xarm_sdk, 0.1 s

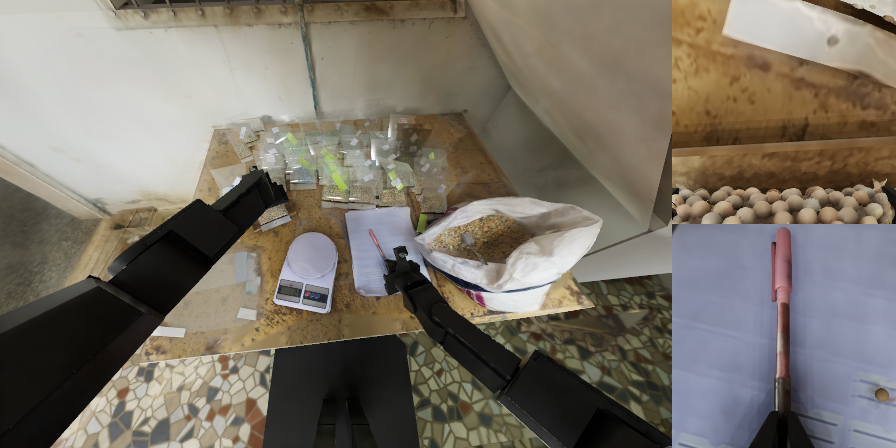R 445 -136 18, 75 27 -60, 35 -94 1, 4. L 640 253 39, 21 9 -97, 43 -91 1, 86. Base. Camera 216 22 642, 51 0 -86, 1 -100 0
right.set_servo_cartesian([445.4, -135.5, 18.3, 178.8, -52.8, 21.4])
right.set_gripper_position(33)
left.set_servo_cartesian([639.6, 252.8, 38.9, 179.6, -13.5, 25.3])
left.set_gripper_position(729)
base.move(0.0, 0.0, 0.0)

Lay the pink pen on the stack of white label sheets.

right.set_servo_cartesian([445.4, -135.6, 18.3, 178.8, -52.9, 21.3])
right.set_gripper_position(0)
left.set_gripper_position(426)
